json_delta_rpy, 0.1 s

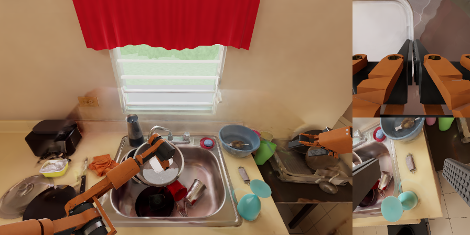R 478 -451 308, 54 20 -81, -18 -92 -35, 73. L 628 57 10, 33 -7 -94, -80 -54 -24, 1. Base. Camera 49 -1 761, 81 0 -59, 0 -100 0

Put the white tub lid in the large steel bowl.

{"left": {"position": {"x": 1.0, "y": 0.6, "z": -9.8}, "rotation": {"roll": 0.2, "pitch": 0.1, "yaw": -0.1}, "grip": 0.00}}
